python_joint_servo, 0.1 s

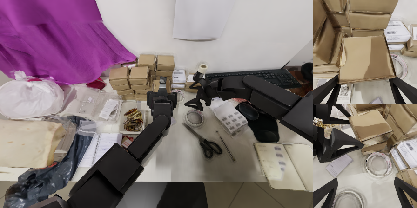R joints -38 36 59 -71 -39 39 21, 573 -123 109, 26 70 -67, 94 -34 0, 95. L joints 13 4 -39 76 5 36 -34, 590 0 93, 82 -3 -58, -5 -100 -1, 80. Torso joints 20. Base. Camera 219 22 624, 52 1 -86, 0 -100 -1
right.servo_j([-0.658, 0.623, 1.025, -1.236, -0.673, 0.678, 0.358])
right.gripper.move(0.095)
left.servo_j([0.225, 0.073, -0.688, 1.326, 0.094, 0.636, -0.590])
left.gripper.move(0.080)
torso.move(0.020)
base.move(0.000, 0.000, 0.000)

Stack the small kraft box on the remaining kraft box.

right.gripper.move(0.097)
left.servo_j([0.229, 0.072, -0.687, 1.304, 0.106, 0.630, -0.564])
left.gripper.move(0.078)
